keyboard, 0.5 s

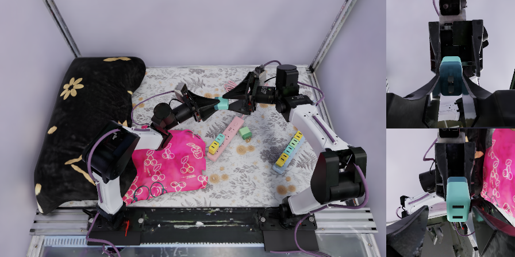R 110 680 513, -92 25 30, 25 97 -4, 57. L 70 701 516, 87 -20 45, -24 -97 4, 27. Camera 964, -1 86 51, 100 1 0

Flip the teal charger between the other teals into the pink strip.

R> f1 x1 L> a1 w1 x14
